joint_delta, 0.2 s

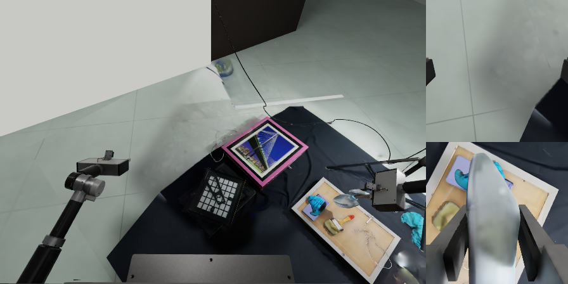R joints 106 -46 -87 -58 65 77 -94, 522 -637 285, 29 32 -90, 89 -43 14, 25. L joints -82 -88 104 -108 13 56 -15, 634 408 362, 72 1 -70, -2 -100 -3, 82. Torso joints 172. Base. Camera 147 0 1107, 62 0 -78, 0 -100 1

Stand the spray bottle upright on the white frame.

R557438578603400438596479 B500500500
